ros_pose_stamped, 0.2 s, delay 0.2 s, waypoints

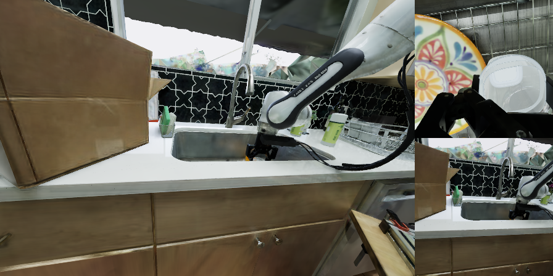R 200 546 -98, 0 0 -100, -57 82 0, 74. Camera -431 472 212, 81 49 -33, 55 -83 10
pose: {position: {x: 0.2001, y: 0.5457, z: -0.0975}, orientation: {x: 0.301, y: -0.953, z: -0.002, w: 0.000}}
gripper: {position: 0.0740}

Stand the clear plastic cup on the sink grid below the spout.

pose: {position: {x: 0.1964, y: 0.6151, z: -0.1525}, orientation: {x: 0.293, y: -0.956, z: 0.001, w: -0.001}}
gripper: {position: 0.0347}
